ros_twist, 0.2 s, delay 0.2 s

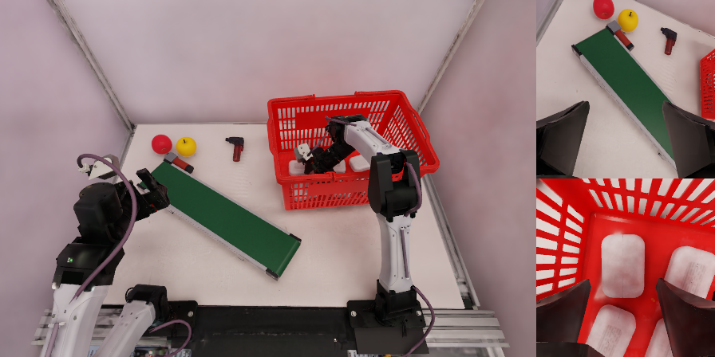R 396 -132 69, -19 67 -71, 96 26 -1, 79. L 233 306 273, 92 13 -37, 24 -94 26, 87. Camera -140 -8 872, 56 2 -83, 0 -100 -2

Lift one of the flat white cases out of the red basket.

right_twist: {linear: {x: -0.002, y: -0.002, z: -0.059}, angular: {x: -0.02, y: 0.00, z: 0.01}}
right_gripper: {position: 0.077}
left_twist: {linear: {x: 0.000, y: 0.000, z: 0.000}, angular: {x: 0.00, y: 0.00, z: 0.00}}
left_gripper: {position: 0.087}
